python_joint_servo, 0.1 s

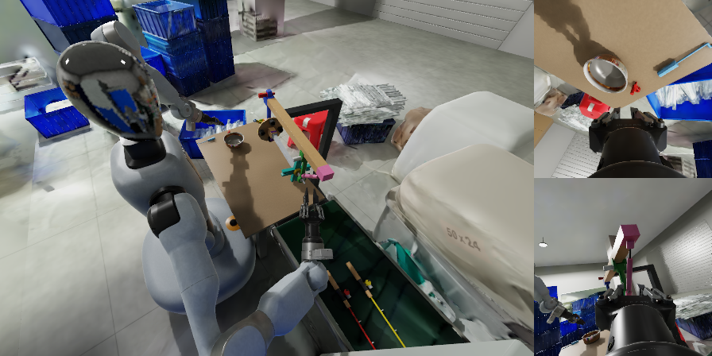R joints -60 12 -5 95 104 27 -63, 452 -245 668, 47 80 37, 88 -40 -26, 28. L joints 67 47 24 -130 26 24 -4, 367 518 526, 70 23 -67, -53 80 -28, 23. Camera 75 -585 1304, 32 57 -76, 87 -49 0
right.servo_j([-1.055, 0.204, -0.080, 1.665, 1.811, 0.471, -1.098])
right.gripper.move(0.028)
left.servo_j([1.172, 0.826, 0.423, -2.263, 0.450, 0.422, -0.073])
left.gripper.move(0.023)

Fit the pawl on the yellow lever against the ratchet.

left.servo_j([1.241, 0.793, 0.390, -2.243, 0.522, 0.487, -0.041])
left.gripper.move(0.024)
